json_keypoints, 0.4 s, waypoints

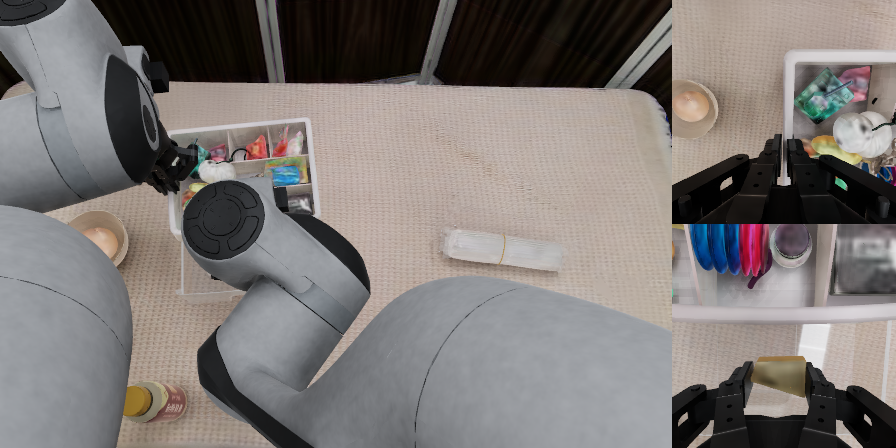R 338 80 154, 14 2 -99, 15 -99 0, 42. L 442 222 232, 0 -1 -100, 14 -99 1, 5. Camera 147 -21 841, 36 1 -93, 2 -100 0
{"right": {"points": [320.9, 77.9, 273.3, 333.1, 111.3, 154.5, 342.2, 49.7, 154.4]}, "left": {"points": [441.3, 222.7, 351.6, 443.5, 209.7, 231.7, 440.1, 234.5, 231.6]}}

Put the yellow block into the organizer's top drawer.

{"right": {"points": [322.3, 78.4, 272.5, 330.8, 130.5, 153.6, 345.6, 31.3, 153.5]}, "left": {"points": [441.3, 222.8, 351.6, 443.2, 212.3, 231.6, 440.5, 232.1, 231.5]}}
